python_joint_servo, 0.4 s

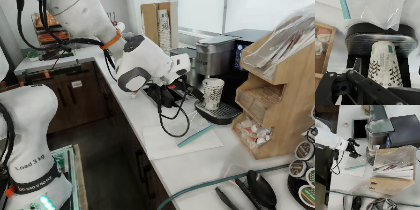R joints 110 -8 -105 -148 21 195 -28, 598 10 133, 69 6 -72, -10 99 -1, 84. Camera 206 -541 486, 33 80 -49, 90 -42 -9
arm.servo_j([1.922, -0.142, -1.835, -2.588, 0.374, 3.410, -0.492])
arm.gripper.move(0.084)

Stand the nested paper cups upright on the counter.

arm.servo_j([1.929, -0.153, -1.843, -2.558, 0.332, 3.425, -0.455])
